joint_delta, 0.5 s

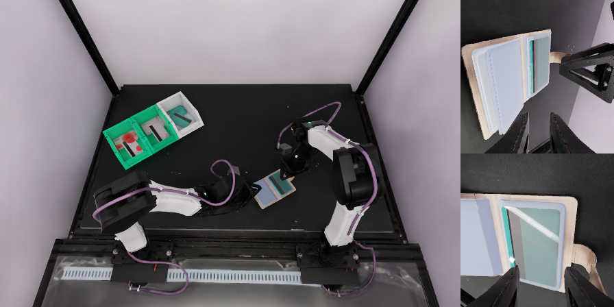R joints 13 105 68 -59 -18 -19, 275 -192 47, -17 28 -94, 47 -82 -33, 33. L joints -63 97 39 24 -3 -91, 204 -77 79, 43 -72 -55, 28 -48 84, 15. Camera -171 -12 956, 51 3 -86, 2 -100 -2

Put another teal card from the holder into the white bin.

R490516495507500482501 L505523523526510504501
